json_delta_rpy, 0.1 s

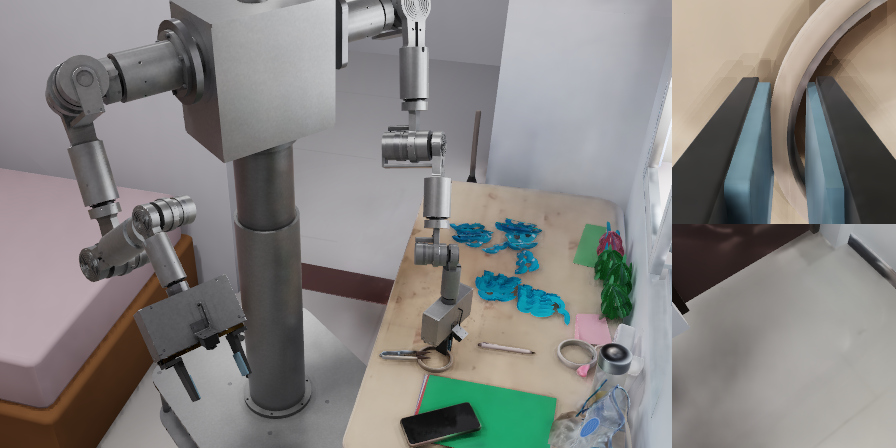R 527 -396 440, 73 1 -68, 2 -100 1, 82. L 372 270 18, 0 0 -100, 24 -97 0, 8. Base. Camera 1310 -737 1307, -67 48 -56, 59 81 0

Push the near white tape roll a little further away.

{"left": {"position": {"x": 2.9, "y": 0.6, "z": 0.2}, "rotation": {"roll": 0.1, "pitch": 0.1, "yaw": 0.1}, "grip": 0.05}}
